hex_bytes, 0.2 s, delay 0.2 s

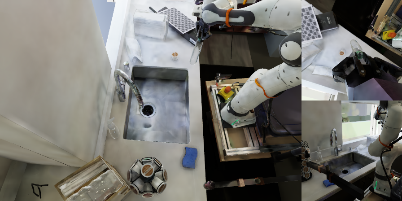R 316 902 892, 0 100 -3, 47 -2 -88, 29. Camera 1162, 0 89 45, 100 0 0

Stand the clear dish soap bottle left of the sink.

5DC9D07F9804802725FE4
